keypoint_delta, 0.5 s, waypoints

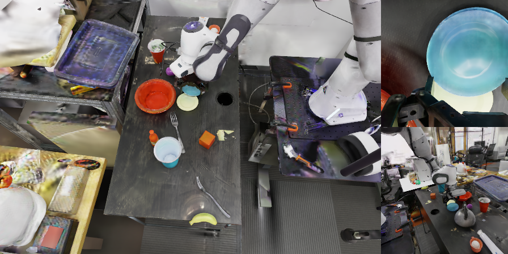R -6 928 629, -3 99 -10, 98 1 -20, 85. Camera 943, -1 90 45, 100 1 0

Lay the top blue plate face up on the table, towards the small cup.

R502447500514499498485499503
